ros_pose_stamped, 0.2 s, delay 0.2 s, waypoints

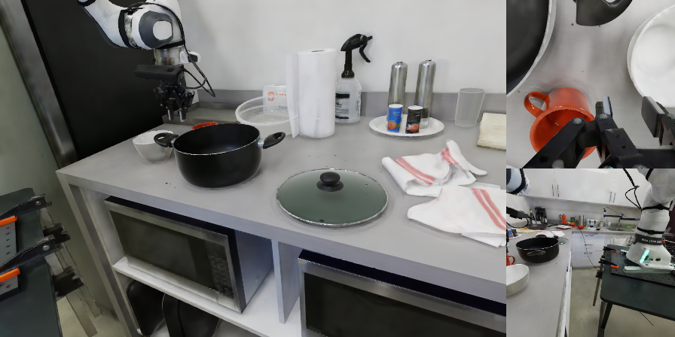R 618 259 133, -6 12 -99, -58 81 13, 36. Camera 265 -673 385, 50 75 -43, 80 -59 -10
pose: {position: {x: 0.6183, y: 0.2589, z: 0.1328}, orientation: {x: 0.304, y: -0.950, z: -0.066, w: 0.009}}
gripper: {position: 0.0356}

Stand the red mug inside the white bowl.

pose: {position: {x: 0.6800, y: 0.2875, z: 0.1628}, orientation: {x: 0.313, y: -0.950, z: 0.021, w: -0.008}}
gripper: {position: 0.0354}
